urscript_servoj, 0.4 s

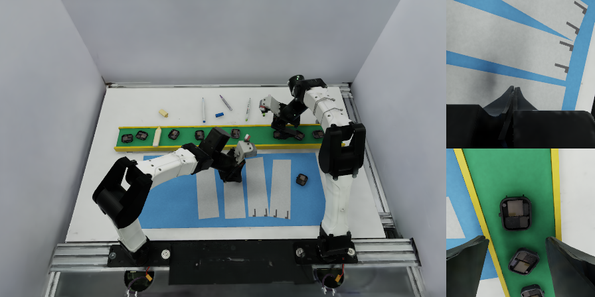R joints 8 128 114 -68 -20 -69, 450 -215 88, 9 36 -93, 98 -20 2, 62. L joints -42 100 62 -14 35 14, 240 -32 89, -1 -75 -66, -94 -23 27, 0. Camera -162 26 962, 52 0 -86, -1 -100 -1
servoj([0.1359, 2.2288, 1.9829, -1.1858, -0.3459, -1.1991]) # right
rq_move(79) # right
servoj([-0.7417, 1.7469, 1.0867, -0.2492, 0.6074, 0.2469]) # left
rq_move(255) # left

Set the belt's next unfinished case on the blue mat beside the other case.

servoj([0.1467, 2.3170, 2.1247, -1.2833, -0.4034, -1.2690]) # right
rq_move(76) # right
